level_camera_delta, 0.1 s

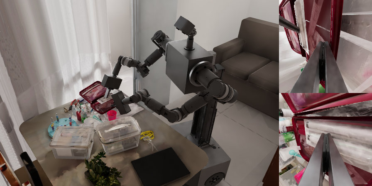R -252 1052 1497, -38 84 -38, 60 54 60, 0. L -195 1068 1402, -57 60 56, 43 80 -42, 0. Camera 1120, 0 56 83, 100 0 0

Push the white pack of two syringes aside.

R516503506500499499500 L500502499499499497500
